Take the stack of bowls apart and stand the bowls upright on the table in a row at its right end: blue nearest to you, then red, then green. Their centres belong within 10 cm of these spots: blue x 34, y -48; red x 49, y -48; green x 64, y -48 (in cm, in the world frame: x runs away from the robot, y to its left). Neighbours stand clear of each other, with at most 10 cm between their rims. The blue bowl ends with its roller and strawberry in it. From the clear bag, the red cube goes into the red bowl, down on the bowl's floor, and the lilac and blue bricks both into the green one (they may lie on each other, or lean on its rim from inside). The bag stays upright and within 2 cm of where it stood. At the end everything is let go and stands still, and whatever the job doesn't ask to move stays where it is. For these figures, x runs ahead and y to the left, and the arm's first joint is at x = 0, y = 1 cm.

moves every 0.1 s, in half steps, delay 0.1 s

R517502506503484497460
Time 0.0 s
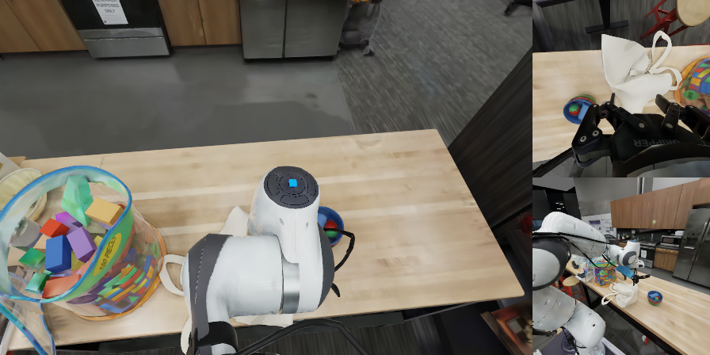C557 R495663300487599502401487497087e517564184

R534504512506470494460
R554504518509456492460
R568506524510450490460
R572506528510448490460
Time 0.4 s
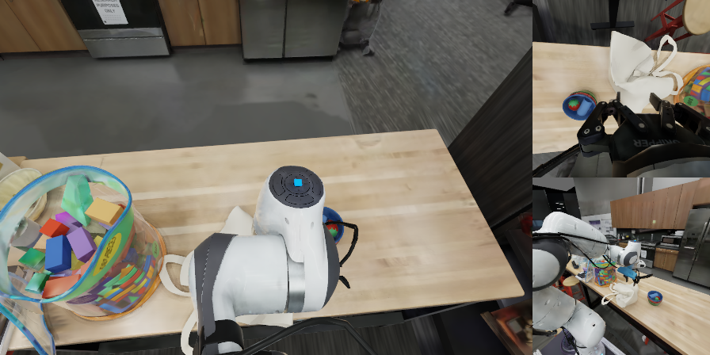C557 R501664301490599503403491478054e518564184

R573508529511446489468
R570508532511444489478
R569508533511444489487
R566510533511444489500
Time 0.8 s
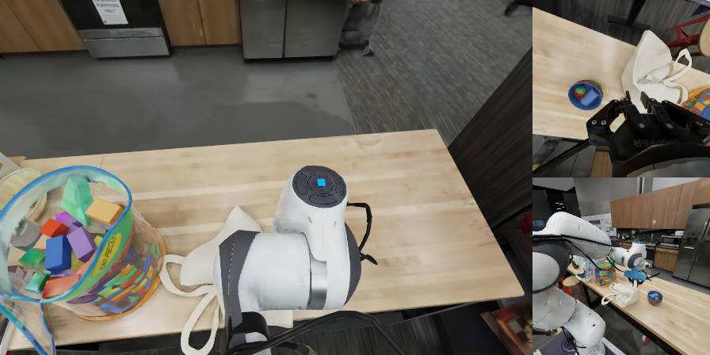C557 R510665303493600505410496457027e519564185

R566510533511444489500
R562512532511444489500
R559512532511444489500
R558514530511444489500
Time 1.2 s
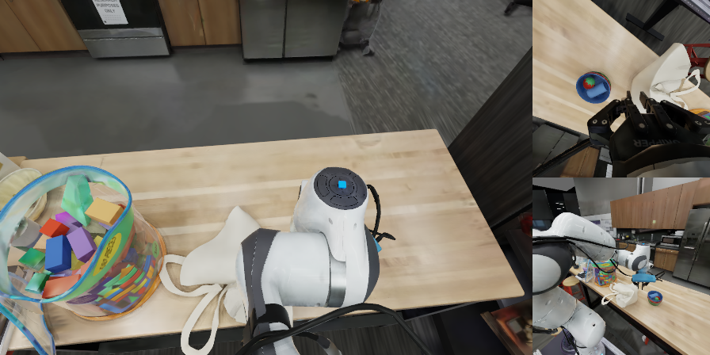C557 R519667306496600508424502435027e521564187

R555516530513444487500
R553518529513444487500
R551520526511444489500
R548522523511442489500
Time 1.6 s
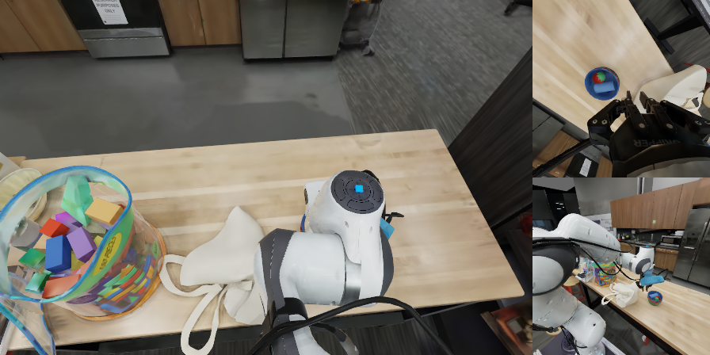C557 R528670310498599513447510416027e522564190

R546522522511442489500
R544524522513444487500
R542524520513444487500
R529518516510458490500
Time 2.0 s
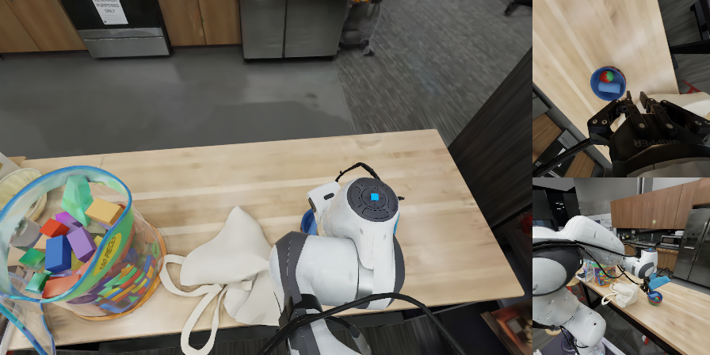C557 R534673312499599517469515406027e524564192

R525518514509462492500
R522516514509464492500
R522516514510464493500
R517512512509472494500
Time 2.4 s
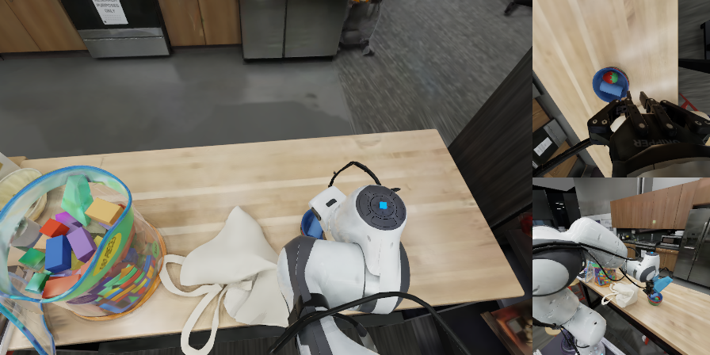C557 R537675313499598519486519403027e525564193

R515512510507476496500
R513510510506476494500
R514512512506474494500
R515512513509474494500
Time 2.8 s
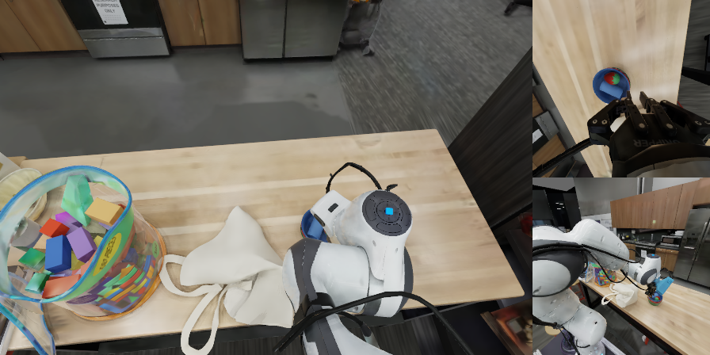C557 R539677313499598521498521402027e525564194

R514512512507476496500
R510508510507484496500
R506504509506490497500
R503502509504494499500
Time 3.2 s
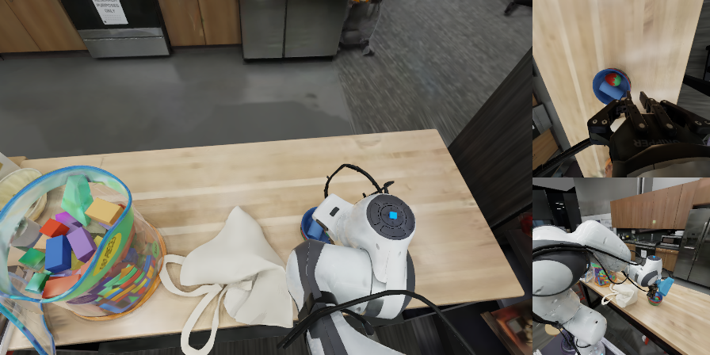C557 R541679314498598522504522403027e526564195

R501500507504494499500
R503500506504494499500
R503500506
hold
